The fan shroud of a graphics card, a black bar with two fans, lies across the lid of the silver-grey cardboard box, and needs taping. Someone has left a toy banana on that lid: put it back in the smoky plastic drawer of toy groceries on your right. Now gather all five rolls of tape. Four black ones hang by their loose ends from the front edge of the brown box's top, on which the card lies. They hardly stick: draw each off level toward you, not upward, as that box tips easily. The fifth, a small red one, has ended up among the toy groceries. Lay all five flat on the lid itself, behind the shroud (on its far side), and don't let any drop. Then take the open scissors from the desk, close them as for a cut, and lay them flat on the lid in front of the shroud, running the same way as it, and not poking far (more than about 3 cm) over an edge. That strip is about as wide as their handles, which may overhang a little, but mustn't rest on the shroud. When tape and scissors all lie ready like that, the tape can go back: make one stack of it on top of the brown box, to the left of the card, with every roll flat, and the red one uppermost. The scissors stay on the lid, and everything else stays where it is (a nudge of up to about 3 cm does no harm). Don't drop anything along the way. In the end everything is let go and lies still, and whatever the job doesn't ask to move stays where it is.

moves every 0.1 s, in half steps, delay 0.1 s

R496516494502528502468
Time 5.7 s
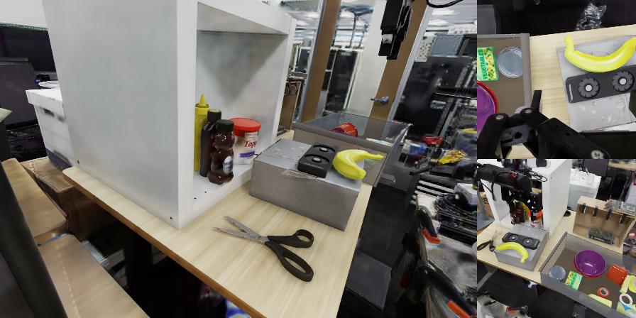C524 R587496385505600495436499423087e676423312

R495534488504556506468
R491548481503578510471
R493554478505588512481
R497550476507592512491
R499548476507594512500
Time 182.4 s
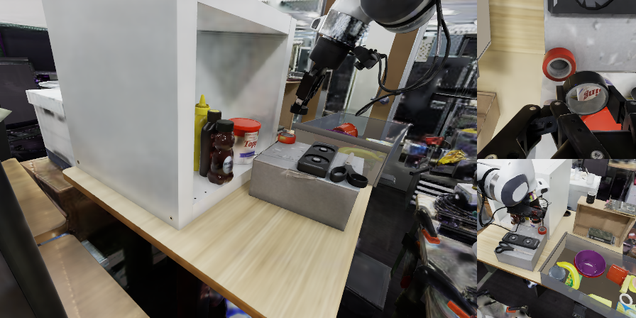C524 R547529400473595516452501412046e646417324

R528472564
R530464574
R524468563
R524466565
R526466570
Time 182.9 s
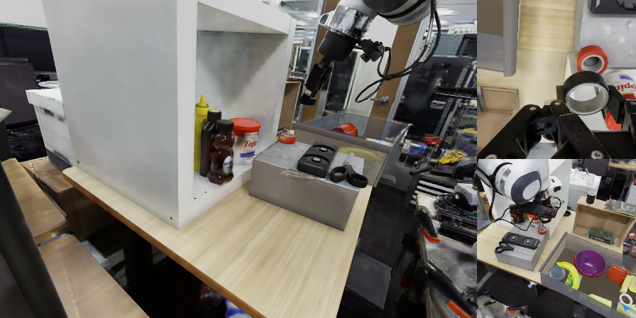C524 R555525412473595515452501412046e648417325

R532462578
R524468565
R522468571
R518470575
R519466587
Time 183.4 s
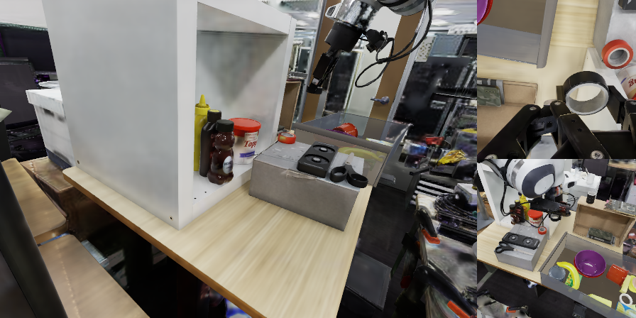C524 R561518423473595516452501412046e648417326

R514476577
R503478584
R493478590
R488474600
R487482587496500496490
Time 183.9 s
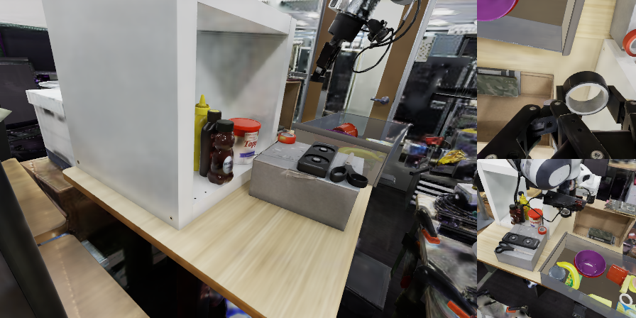C524 R564510434472595516452500412046e647417330

R477482591496500494490
R465484592496500494490
R454480600496500494490
R461488588498500494490
R455490590498500494490
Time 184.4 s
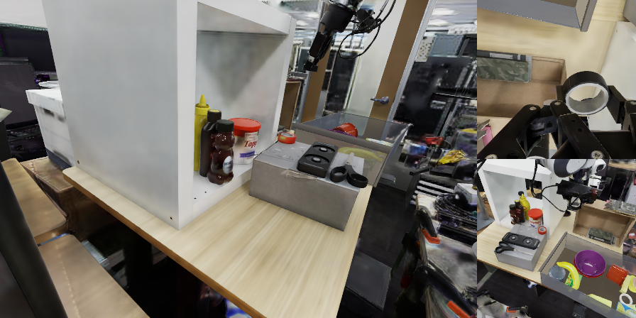C524 R560504446471595515452500412046e642418339

R449492589498500494490
R439490593498500492490
R447496581498500492490
R441496583498502492490
R433498582498504492490
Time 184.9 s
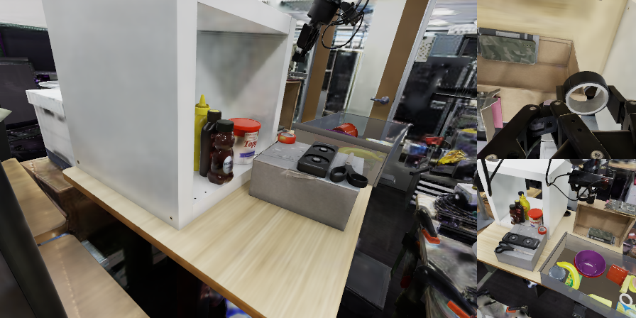C524 R552499457471594515454499411046e636420349

R425494588498504492490
R436500574498504492490
R433500578498504494490
R431500584498506494490
R429500586498506492490
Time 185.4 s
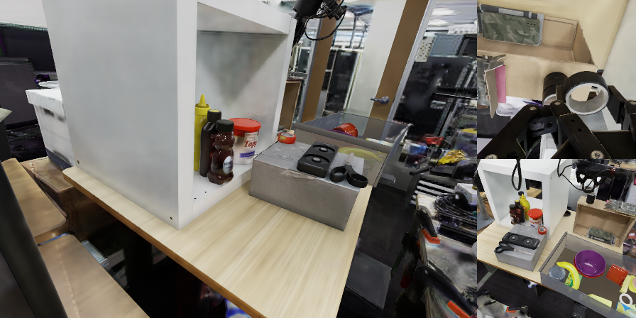C524 R542494467471595514455499411046e628425359

R442506575498506492490
R448528567498506492490
R459546558498506494490
R465556550498506494490
R474552541500508494490
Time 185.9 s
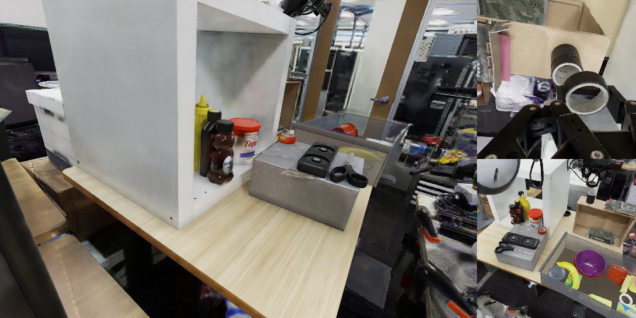C524 R534493475471595513455499411046e622432368

R480550533500508494490
R486544527500508494490
R489542525502506494490
R491542526502506494490
R491542526502506494490
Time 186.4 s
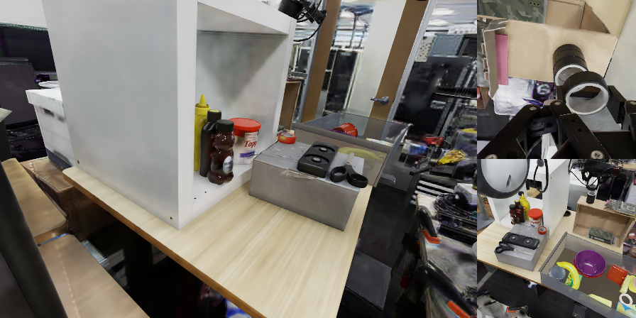C524 R532498476472595512455498411046e620435371

R491544526504506494490
R491546526504506496490
R491542526504506496490
R491538524504506496490
R493534522504506496490
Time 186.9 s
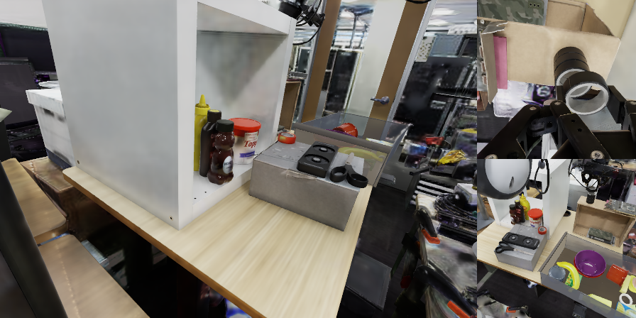C524 R532500477472595512455498411046e619435371

R493530522504506496490
R493530522504506496490
R493530522504506496490
R493528518504506496490
R493520514
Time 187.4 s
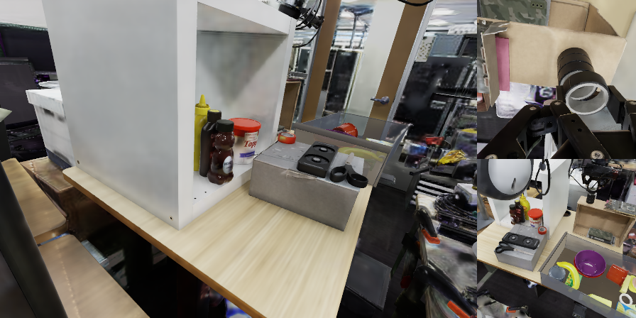C524 R532502478473595513454499411046e619436372

R496508508
R498498504
R500494500
R500496500
hold
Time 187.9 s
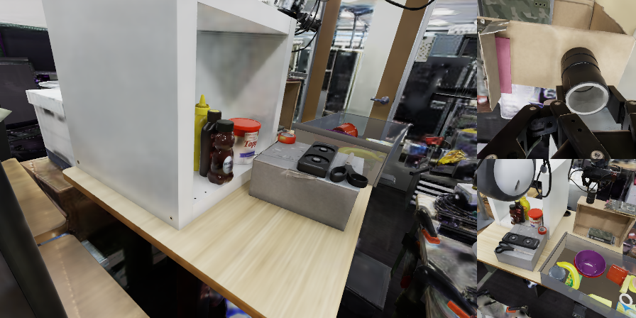C524 R531505480474595515452501412046e618437373

hold
hold
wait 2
R502500498498500500516
R502500498498500500516
R502500498498500500516
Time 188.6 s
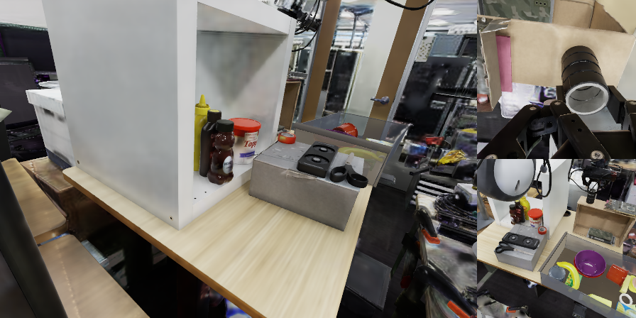C524 R531504480474595515452501412049e618437373

R502500498498500500510
hold
hold
hold
hold
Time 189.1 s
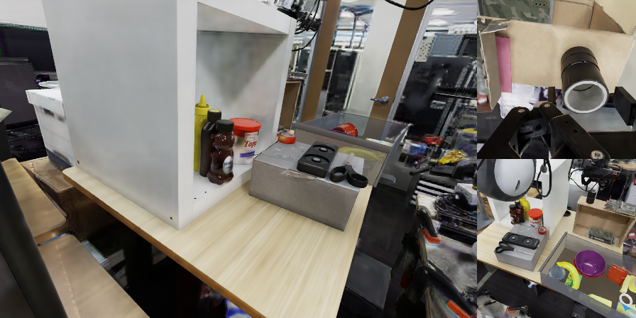C524 R531504479474596515452501412062e618437373

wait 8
R511472491
R521446483
R555458451
R585480421
R612512392
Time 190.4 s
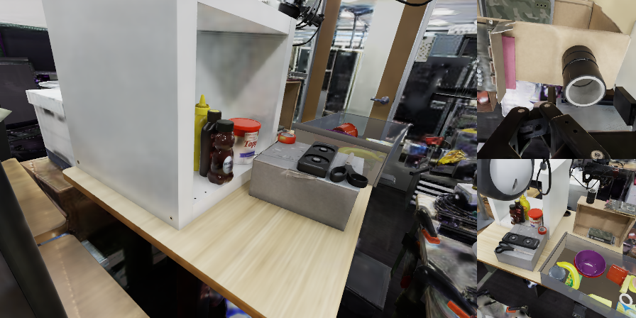C524 R533500478474596514451500413062e620435371

R627534373
R634546365
R636552359
R626558353506498502500
R615562346506500502500
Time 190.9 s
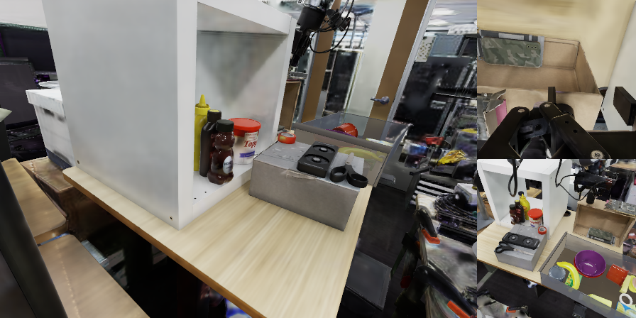C524 R551505461475596512451498413062e631423355

R585570341508504502500
R559574337508506502500
R519580337508508504500
R491582341508512504500
R468580352508514504500
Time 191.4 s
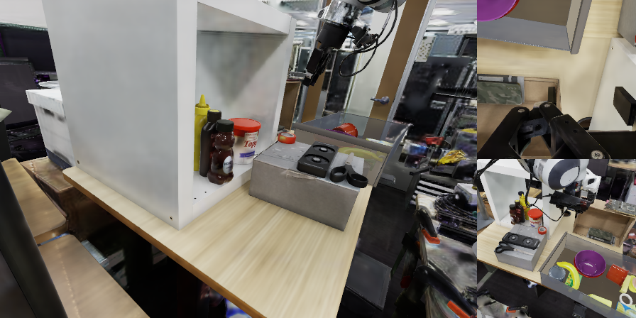C524 R561518436476596512449498414062e641417338

R456580361508516502500
R455574375508516502500
R456572387508516502500
R469556412508512500500
R480546433508510500500
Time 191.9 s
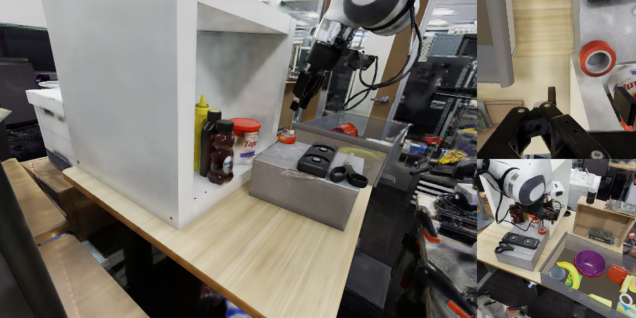C524 R549533412477596514441498420062e641417332

R494528464508506500500
R503516484508504502500
R508508496508502502500
R510506501508500502500
R512504501508498500500
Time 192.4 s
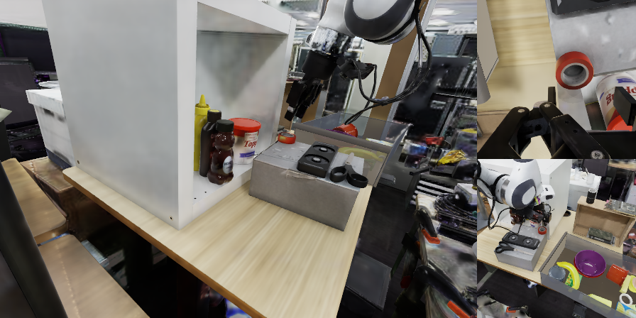C524 R546537405478596515437498422062e639417331

R512506499508498500500
R512504497506498500500
R510502497
R506496496
R504492498
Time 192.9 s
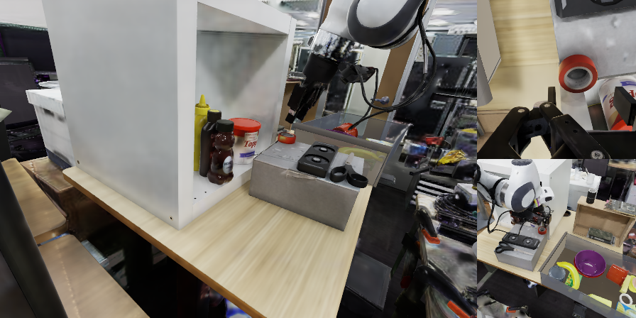C524 R547538405477596518438500422062e640417331

R502492498
R500494498
hold
hold
hold
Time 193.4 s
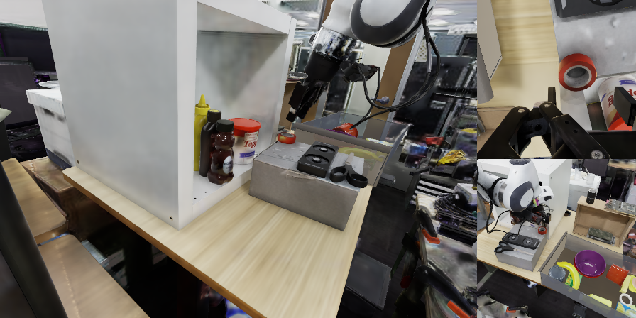C524 R547537405477595519438500421062e640417330

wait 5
R494526504500500500505
R492544506500500500505
R487552509
R483556511
R481550513
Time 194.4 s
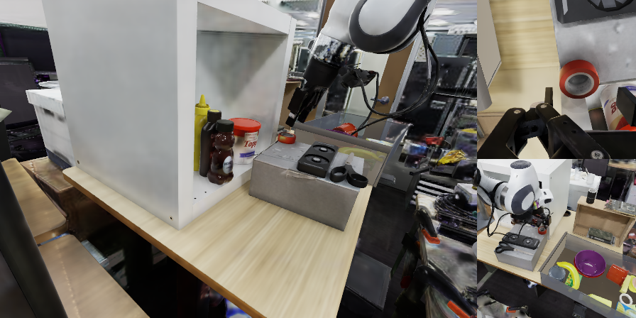C524 R547542405478596519438501421067e639417333

R481542513
R483534515
R483526515
R483522517
R483520517
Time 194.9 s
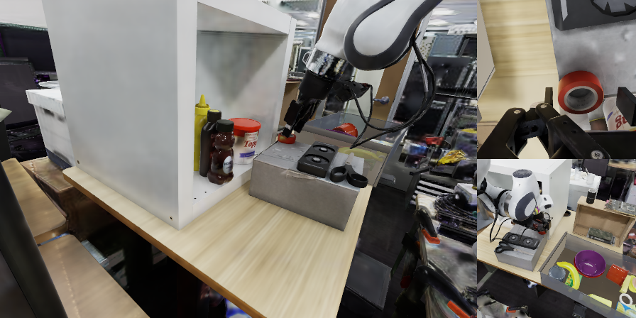C524 R546549405478596518438501421067e635418338

R483516517
R483516517
R483516519
R483512517
R485508517
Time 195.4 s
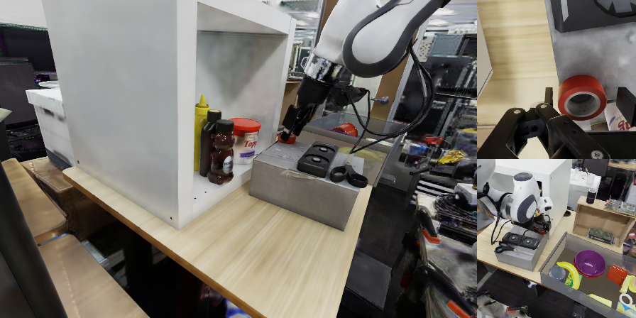C524 R546551405478596518438501421067e633419340

R485504515
R485502515
R487502515
R487502515
R489502513
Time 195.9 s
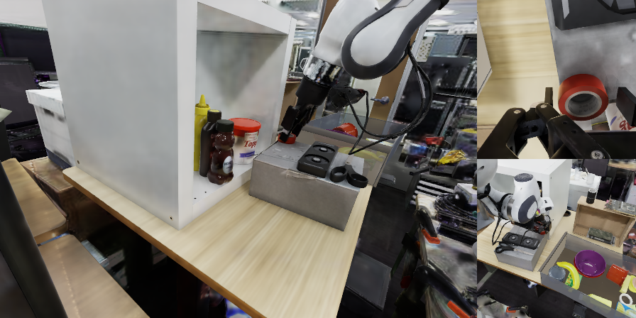C524 R545552406478596519438501421067e632419341

R492502508
R494502502
R496500498
R498500496
hold
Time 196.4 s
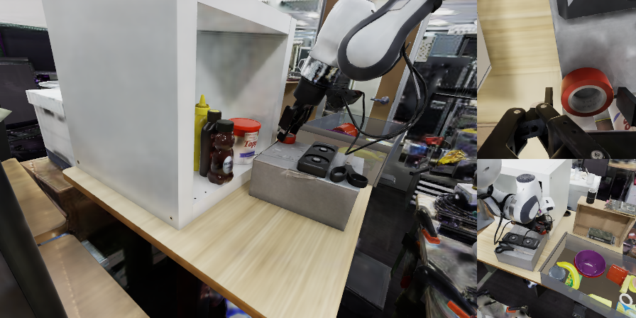C524 R544552408477595519438500422067e631420343

hold
hold
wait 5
R502498500500500500460
R502498500500500500460
R502498500500500500460
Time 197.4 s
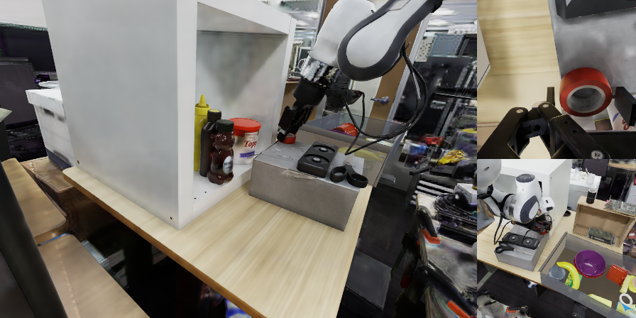C524 R544552408477595519438500421059e631420343

R502498500500500500460
R502498498500500500460
R502498498500500500460
R502498498500500500460
hold
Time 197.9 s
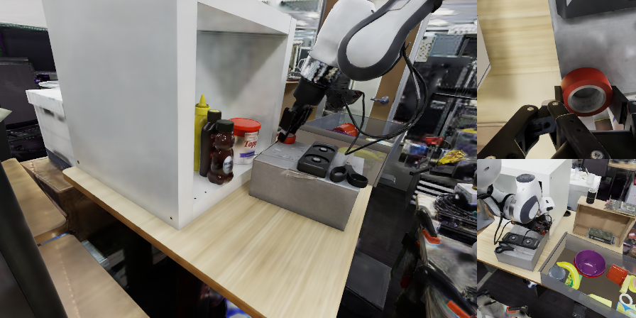C524 R544552408477595519438500422049e632420342

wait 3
R514454493
R527410485
R544378504498498498490
R559362521500494498490
R569370554500488498490
R574388580498486498490
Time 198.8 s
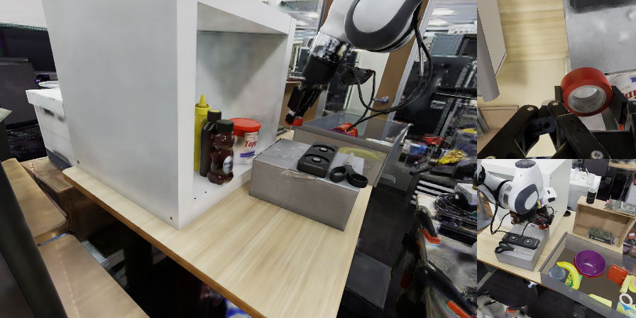C524 R549537410476595520439501421049e639417333

R571402596496484498490
R564412606494484498490
R550414613494484498490
R538414616494482500490
R509416623494484500490
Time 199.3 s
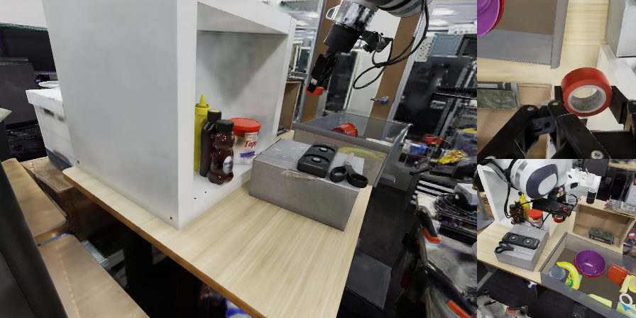C524 R563517428475595519445503416049e647417328

R487420629492486500490
R459438620492488500490
R444456611492490498490
R434470602492492498490
R446488577492494498490
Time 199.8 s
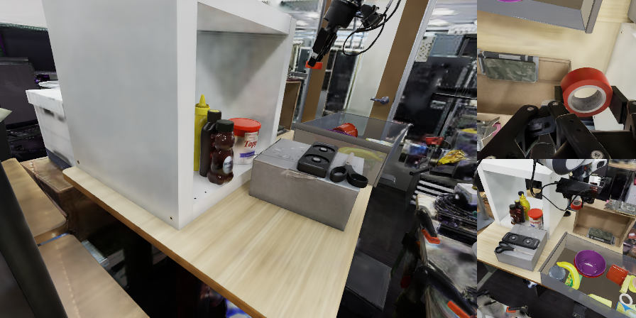C524 R562501447473595518451503413049e643417336

R442490575492496498490
R438488575492496498490
R429482578494498498490
R440488567494498498490
R434490566494498496490
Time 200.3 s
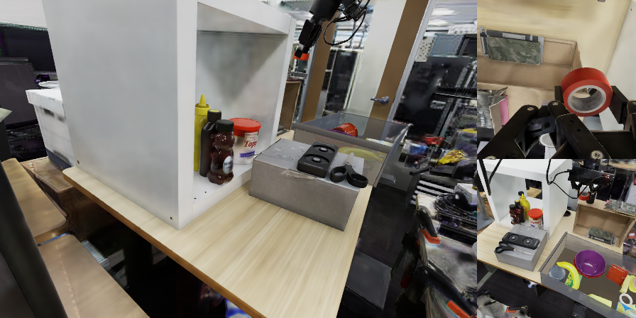C524 R553496458473595517452502412049e636420348

R430490568494500496490
R422486576494500496490
R434494566496502496490
R434496570496502494490
R434498572496502494490
